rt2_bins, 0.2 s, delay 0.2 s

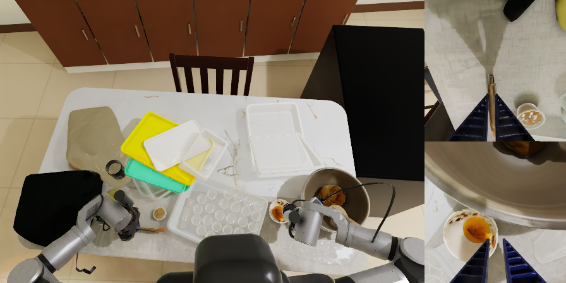R 269 -299 74, 26 -13 -96, -81 -57 -15, 22. L 278 320 47, -1 0 -100, 98 -21 -1, 11. Camera 72 7 1215, 44 -1 -90, -6 -100 -2

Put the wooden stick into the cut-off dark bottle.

0 127 128 127 128 129 128 201 146 135 166 148 122 112 255
